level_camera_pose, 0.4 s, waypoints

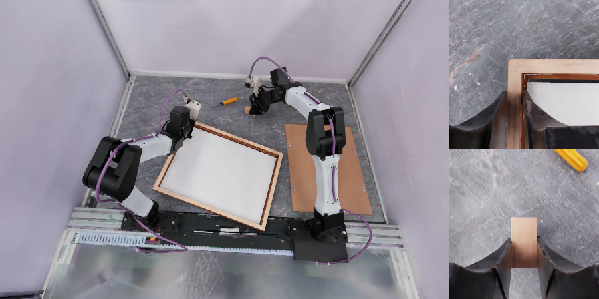R 129 842 664, -70 66 26, 39 4 92, 25. L -154 825 563, 9 57 81, 93 25 -28, 16. Camera 910, 1 88 48, 100 -1 0
R532711416430566526539504592025 L461706391509557581593525472016

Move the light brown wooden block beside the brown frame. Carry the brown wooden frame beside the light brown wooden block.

R518714416432566531543502590000 L458698386494547588597522495000
